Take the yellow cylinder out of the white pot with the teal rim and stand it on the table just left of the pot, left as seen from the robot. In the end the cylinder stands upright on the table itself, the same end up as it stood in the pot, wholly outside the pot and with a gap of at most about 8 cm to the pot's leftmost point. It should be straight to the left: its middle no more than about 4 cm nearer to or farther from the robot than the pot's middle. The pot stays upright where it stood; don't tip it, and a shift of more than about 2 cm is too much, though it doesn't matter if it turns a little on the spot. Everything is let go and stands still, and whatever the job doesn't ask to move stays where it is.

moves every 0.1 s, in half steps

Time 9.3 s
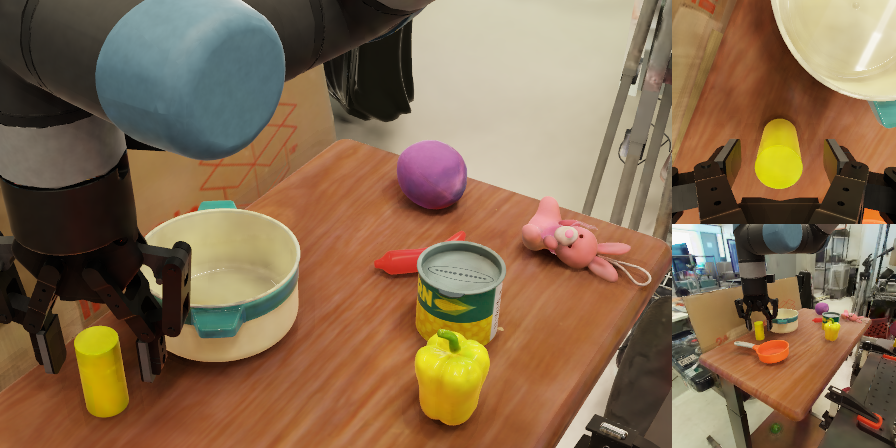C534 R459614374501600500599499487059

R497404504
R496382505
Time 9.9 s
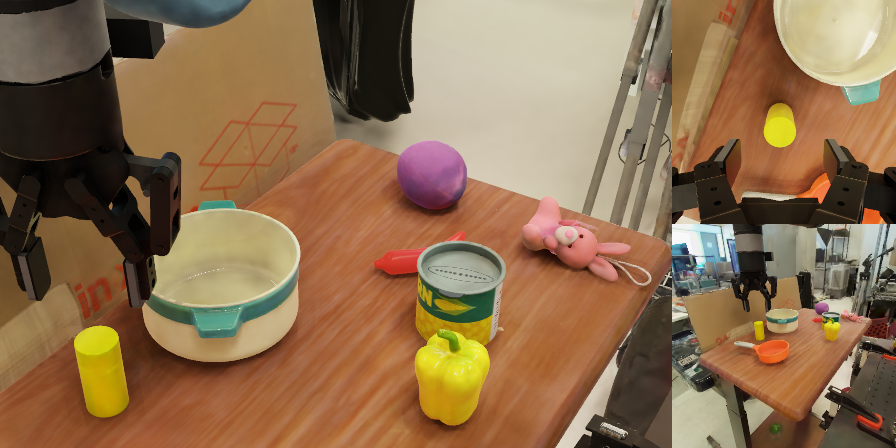C534 R459597374502600499599498487059

R497438504
R497456504
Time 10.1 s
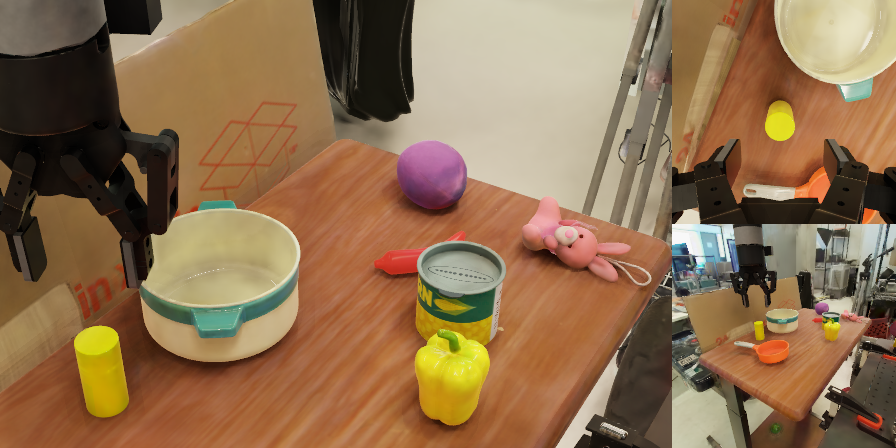C534 R459594374502600499599498487058

R497470504
R497478504
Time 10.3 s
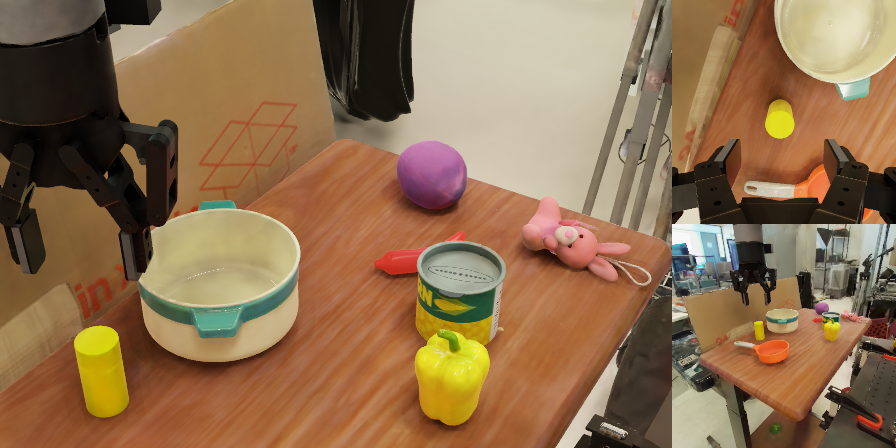C534 R459593374502600499599498487058

R496482505
R497484504
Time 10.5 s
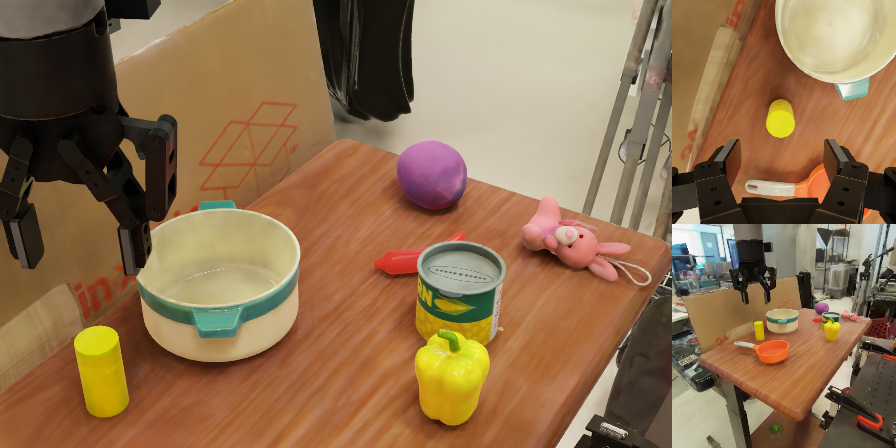C534 R459592374501600500599499487058

R497488504
R498494501
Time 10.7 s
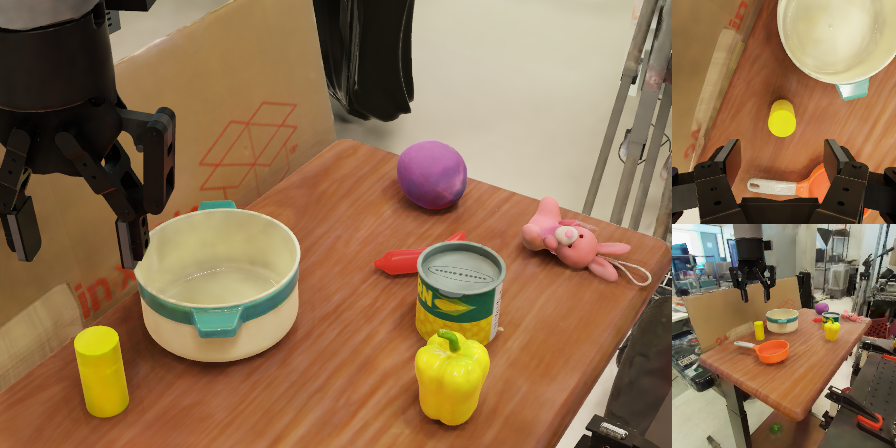C534 R459591375501600500599499487058

hold
hold
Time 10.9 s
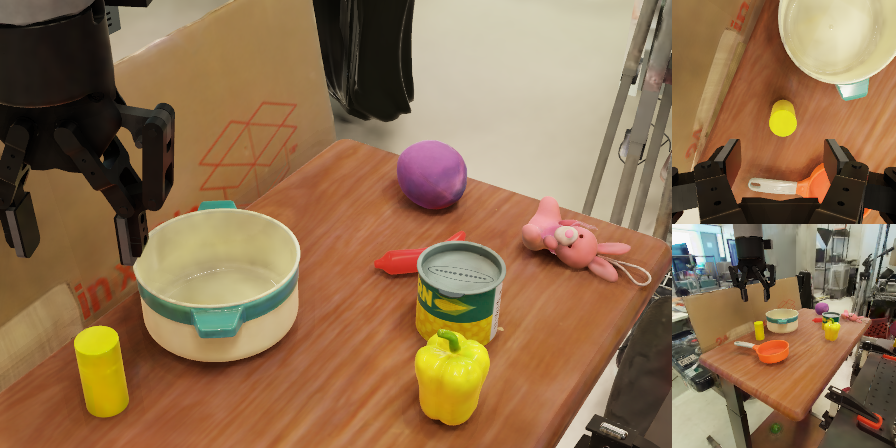C534 R459590375500600500599500487058

hold
R500504500
hold
R500504500
hold
R500504500
R500504500
R500504500
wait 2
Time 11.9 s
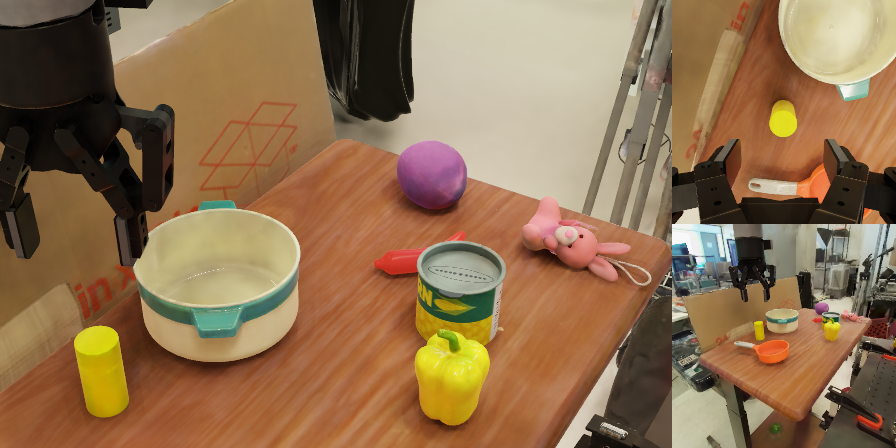C534 R459590375500600500599500487058

hold
hold
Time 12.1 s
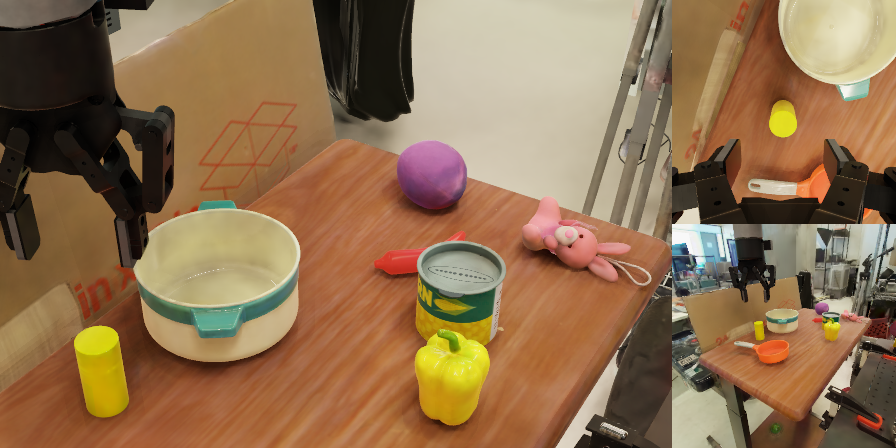C534 R459591375501600500599499487058

hold
hold
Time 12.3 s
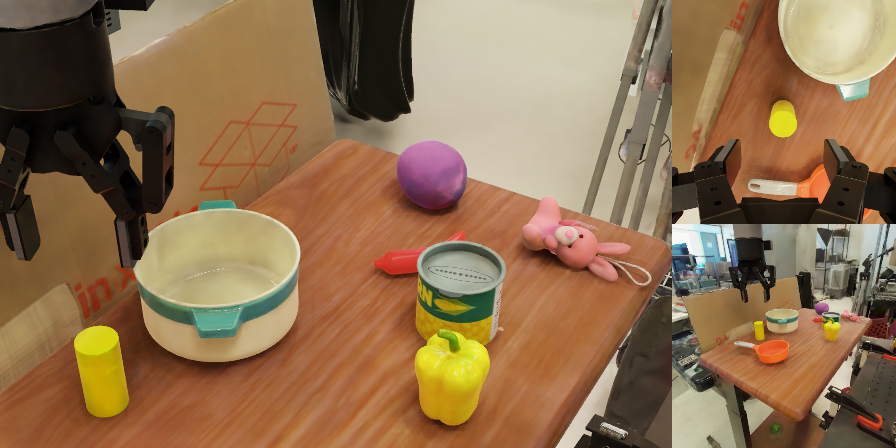C534 R459591375501600500599499487058

hold
hold
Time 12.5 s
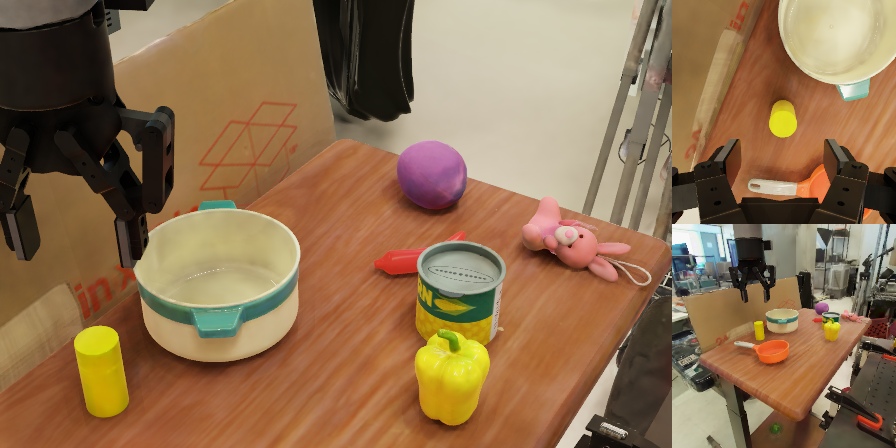C534 R459591375501600500599499487058

hold
hold
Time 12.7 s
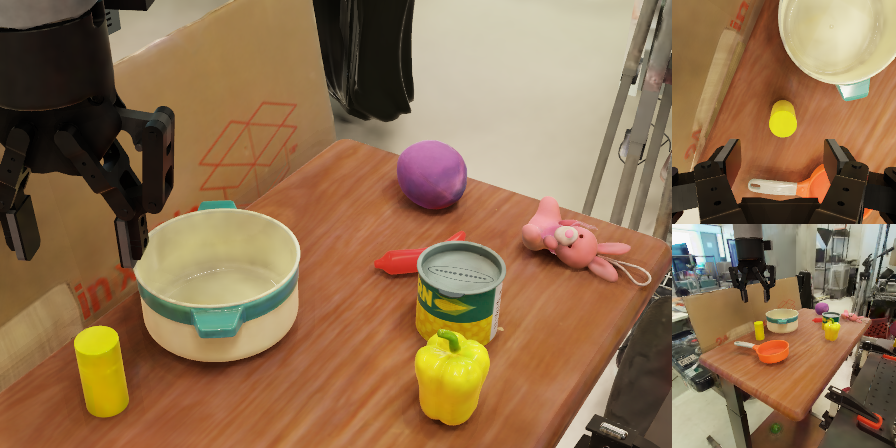C534 R459591375501600500599499487058

hold
hold
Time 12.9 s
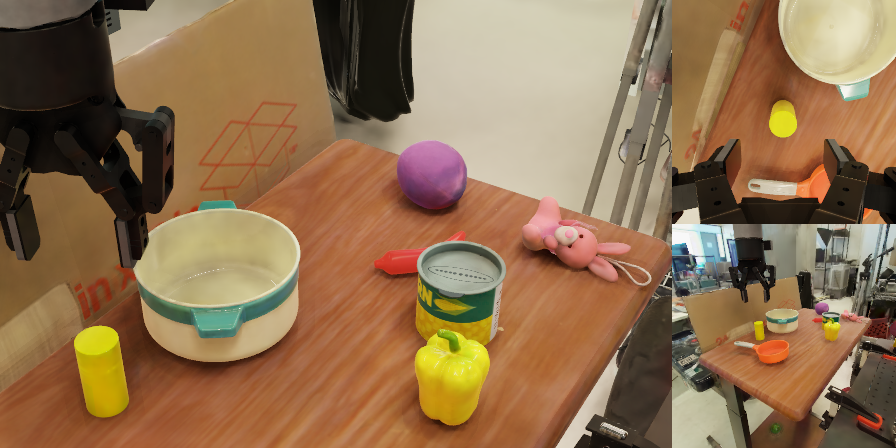C534 R459591375501600500599499487058

hold
hold
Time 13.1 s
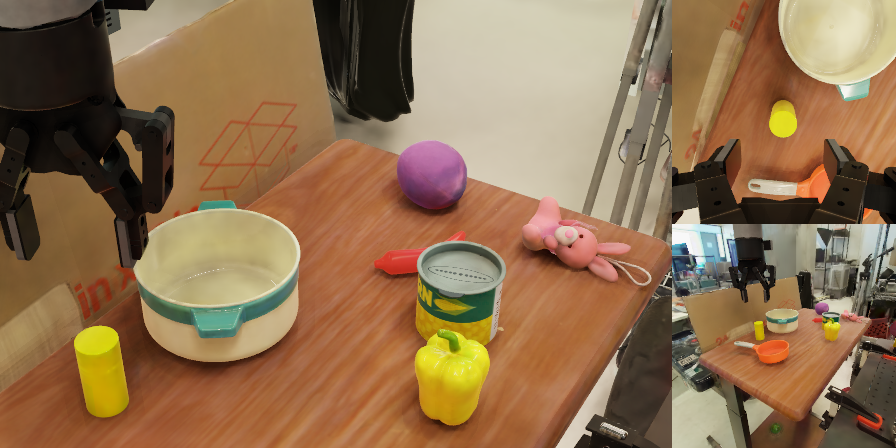C534 R459591375501600500599499487058

done
